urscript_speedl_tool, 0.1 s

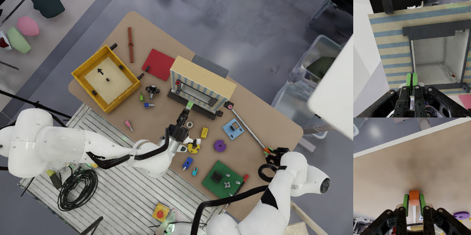R 478 1245 -13, -30 88 38, -79 0 -62, 20. L 55 1005 195, 47 0 88, 0 100 0, 0. Camera 1267, 0 99 14, 100 0 0

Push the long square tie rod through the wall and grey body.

speedl(in_tool([-0.031, -0.004, -0.063, 0.00, 0.00, 0.00]), a=5) # right
rq_move(254) # right
speedl(in_tool([0.000, 0.000, 0.000, 0.00, 0.00, 0.00]), a=5) # left
rq_move(255) # left
